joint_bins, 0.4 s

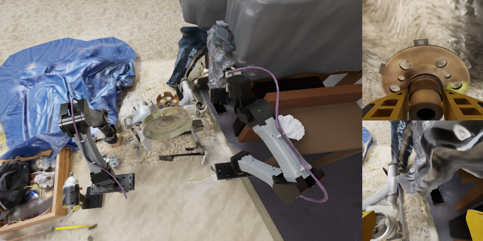R joints 23 53 66 -48 19 13, 272 -254 507, 84 0 -55, 0 -100 1, 93. L joints 11 128 55 -19 0 -89, 301 369 71, -3 -1 -100, 98 17 -3, 31. Camera -173 -31 1107, 47 -3 -88, -11 -99 -2

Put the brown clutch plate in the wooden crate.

128 128 128 128 128 128 255 127 128 128 128 128 127 0
